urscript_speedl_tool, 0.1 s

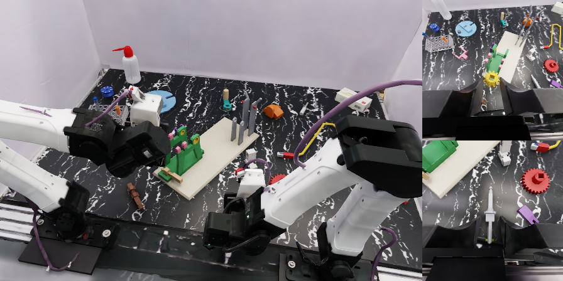R 80 693 455, 0 50 87, 100 0 0, 49. L -132 544 551, 23 39 89, 97 1 -26, 39. Camera 716, 0 69 72, 100 0 0

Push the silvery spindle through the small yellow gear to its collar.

speedl(in_tool([0.007, 0.011, 0.004, -0.03, 0.03, -0.04]), a=5) # right
rq_move(228) # right
speedl(in_tool([0.000, 0.000, 0.000, 0.00, 0.00, 0.00]), a=5) # left
rq_move(255) # left
